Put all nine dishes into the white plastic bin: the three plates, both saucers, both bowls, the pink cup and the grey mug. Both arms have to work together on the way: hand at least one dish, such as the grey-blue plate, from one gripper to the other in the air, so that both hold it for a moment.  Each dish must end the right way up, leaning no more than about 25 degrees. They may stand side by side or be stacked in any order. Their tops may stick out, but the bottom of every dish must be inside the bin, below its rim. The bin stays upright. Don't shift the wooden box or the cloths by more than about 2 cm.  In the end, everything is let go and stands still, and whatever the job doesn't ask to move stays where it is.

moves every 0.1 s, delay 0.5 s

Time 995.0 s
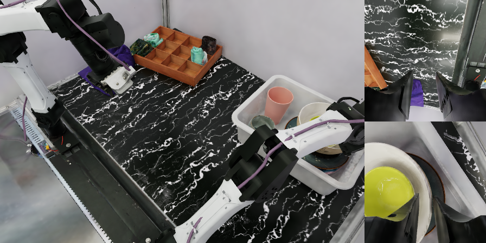C550 R620669374559574533526522406020 L453639397537592490432520429033

R464497503495485488508
R465492502496485487500
R466488502497485486500
R467489501497486486500
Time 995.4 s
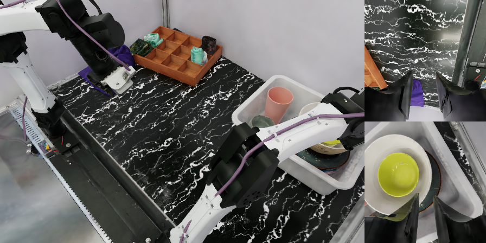C550 R610653369561569539534521408021 L453639397537592490432520429033

R466492501496486486500
R466496502496487487500
R472499502496489489500
R478501501496491490500
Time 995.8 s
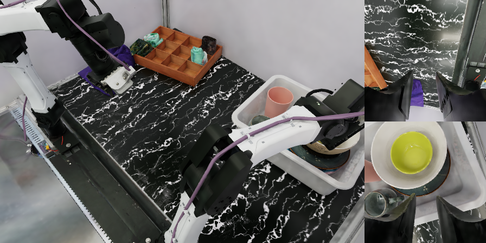C550 R595650370560564548550516415030 L453639397537592490432520429033

R484503501496493492500
R487507500495495494500
R490509500495496495500
R496511500495498497500
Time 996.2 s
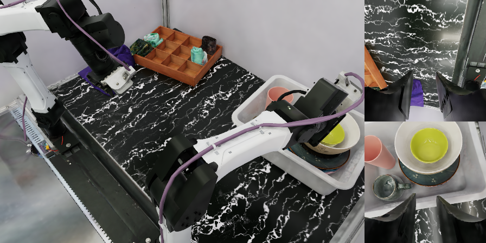C550 R582643370560556558565510424030 L453639397537592490432520429033

R498512499495499498500
R500513499495499498500
R498514499495499498500
R497513499496499498500
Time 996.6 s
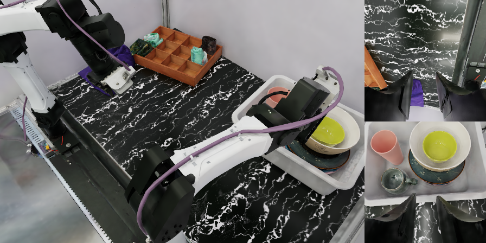C550 R573640370559550564572504431030 L453639397537592490432520429033

R497511500496499498500
R498511500496499498500
R501512500496500499500
R504515499496501500500
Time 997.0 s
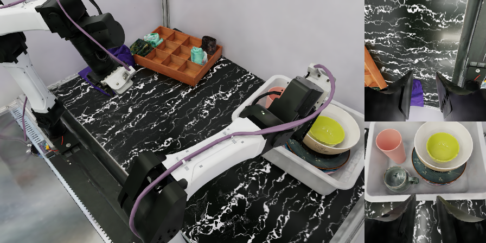C550 R571638370558549565574501433030 L453639397537592490432520429033

R506516499496502500500
R506517499495502501500
R507516499495502501500
R507515500496502500500
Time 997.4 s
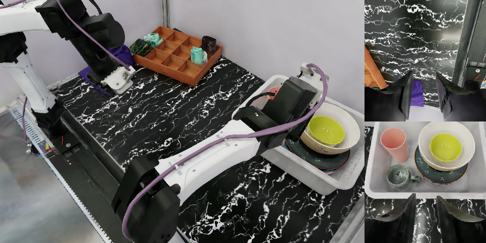C550 R568637370557547567576499435030 L453639397537592490432520429033

R507515499496502501500
R507515499496503501500
R507515499496503501500
R507515499496503501500
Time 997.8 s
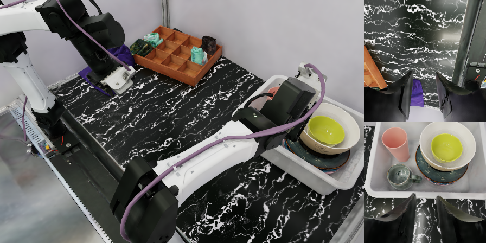C550 R567637370557547568577499436030 L453639397537592490432520429033

R507515499496503501500
R507515499496503501500
R506515499496503501500
R506514499496502501500
R505511499497502501500
R504507499
R504505499
R504506499
R503505500
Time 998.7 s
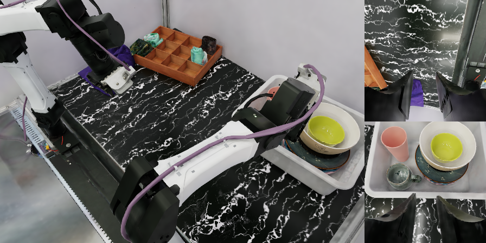C550 R567639370557548567577498436030 L453639397537592490432520429033

R503506500
R503506500
R503506500
R503506499
R503506499
R503506499
R503505499
R503504500
R502504499
R502502499
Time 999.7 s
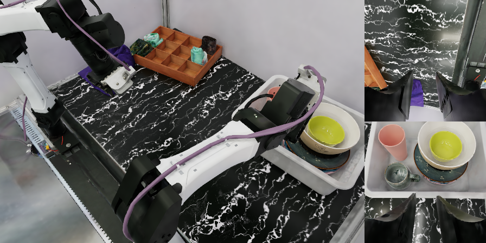C550 R568640370557548566576498435030 L453639397537592490432520429033

hold
hold
hold
hold
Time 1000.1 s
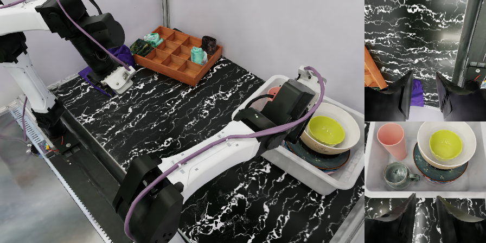C550 R568641371557549566576498435030 L453639397537592490432520429033

hold
hold
hold
hold
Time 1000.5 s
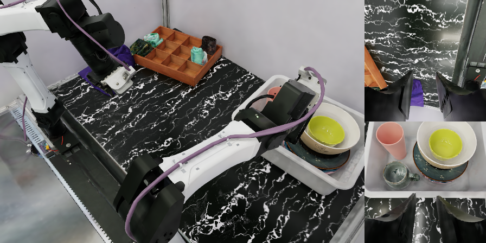C550 R568641370557549565576498435030 L453639397537592490432520429033

hold
hold
hold
hold
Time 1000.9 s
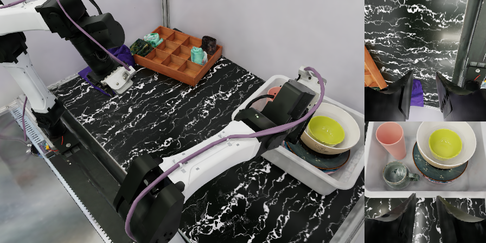C550 R568641370557549565576498435030 L453639397537592490432520429033

hold
hold
hold
hold
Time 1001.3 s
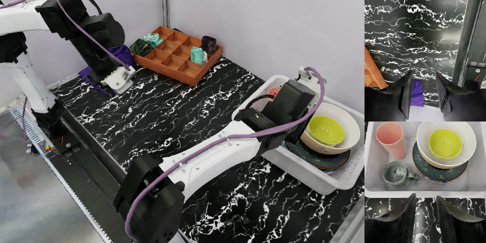C550 R568641370557549565576498435030 L453639397537592490432520429033

done
